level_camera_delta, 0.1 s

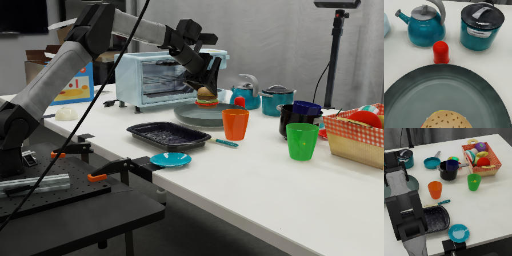R 48 222 1296, 57 57 59, 72 0 -69, 59. Camera 328, 0 26 97, 100 0 0

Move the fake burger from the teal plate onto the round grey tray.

R493515506499498502459
